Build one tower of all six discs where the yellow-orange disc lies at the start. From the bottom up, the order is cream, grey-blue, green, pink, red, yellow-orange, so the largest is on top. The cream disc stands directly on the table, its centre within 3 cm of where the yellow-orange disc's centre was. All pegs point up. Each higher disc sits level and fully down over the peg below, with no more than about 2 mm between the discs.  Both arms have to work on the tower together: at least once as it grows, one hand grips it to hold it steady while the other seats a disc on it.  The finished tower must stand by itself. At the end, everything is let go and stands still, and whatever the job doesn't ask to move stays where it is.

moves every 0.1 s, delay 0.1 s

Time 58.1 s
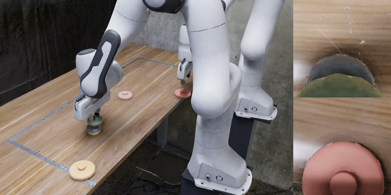C529 R545664585500600500540500592076e606521559 L441668504502600499546500589021e512533468

L492505503
L493504503
L495503502
L496503501
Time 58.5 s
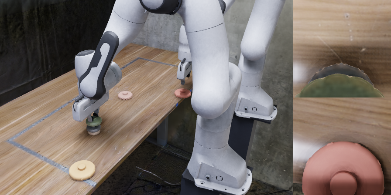C529 R545664585500600500540500592076e606521559 L439669505501600500546500589021e510534469

L498502501
hold
L500502500
L500504500
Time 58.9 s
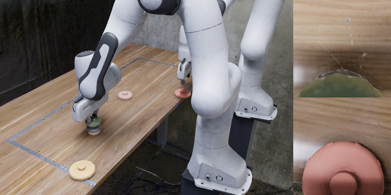C529 R545664585500600500540500592076e606521559 L439670505500600500546500589021e509535469

L501506500
L501507500
L500508500
L500508500
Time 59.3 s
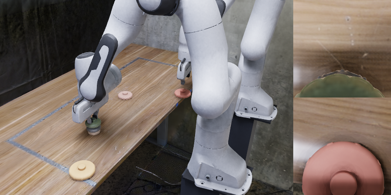C529 R545664585500600500540500592076e606521559 L439671505500600500546500589021e508536470

L500508500
L500508500
L500508500
L500508500
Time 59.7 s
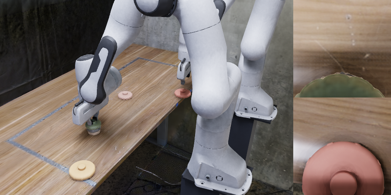C529 R545664585500600500540500592076e606521559 L439674505500600500546500589021e507537471

L500506500
L500505500
L500504500
L500504500
